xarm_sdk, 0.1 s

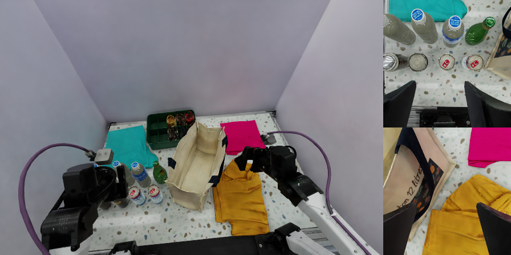R 300 -197 231, 83 29 -48, 14 -94 -32, 85. L 204 311 307, 72 2 -69, 3 -100 0, 69. Camera -42 51 901, 62 -4 -78, -9 -100 -2
right.set_servo_cartesian([299.7, -196.7, 231.5, -145.8, -54.8, -20.8])
right.set_gripper_position(850)
left.set_servo_cartesian([204.0, 311.2, 306.8, -179.6, -46.4, 1.2])
left.set_gripper_position(685)

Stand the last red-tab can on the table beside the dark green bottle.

right.set_servo_cartesian([299.7, -196.8, 231.5, -145.8, -54.8, -20.8])
left.set_servo_cartesian([201.0, 308.4, 306.1, -180.1, -45.8, 0.5])
left.set_gripper_position(693)
